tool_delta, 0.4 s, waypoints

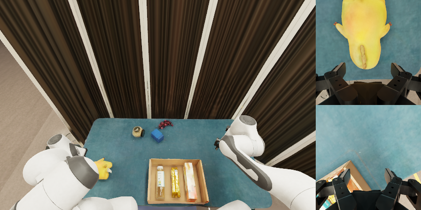R 407 846 389, 0 100 0, 85 0 -53, 66. L -516 972 354, 2 100 -2, -8 -2 -100, 85. Camera 1120, 0 73 68, 100 0 0

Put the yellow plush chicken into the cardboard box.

R500500500500500500501 L488494509501498498500
